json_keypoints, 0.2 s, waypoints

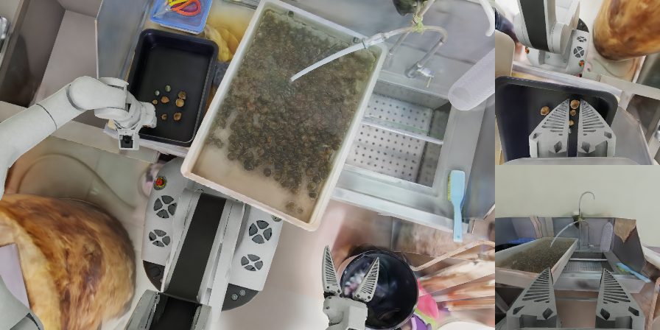R 335 -410 254, 92 3 -38, 2 -100 -2, 119. L 550 227 119, 5 1 -100, -21 98 0, 22. Camera 374 -127 1400, 10 3 -99, 25 -97 0
{"right": {"points": [224.1, -413.4, 300.1, 333.5, -340.7, 255.6, 336.3, -479.6, 252.5]}, "left": {"points": [544.4, 226.0, 238.7, 545.6, 247.4, 118.8, 554.5, 206.4, 118.9]}}

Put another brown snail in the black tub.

{"right": {"points": [224.1, -413.3, 300.0, 333.5, -340.6, 255.5, 336.3, -479.5, 252.4]}, "left": {"points": [544.7, 225.4, 241.8, 544.6, 252.6, 121.9, 556.1, 199.9, 122.0]}}
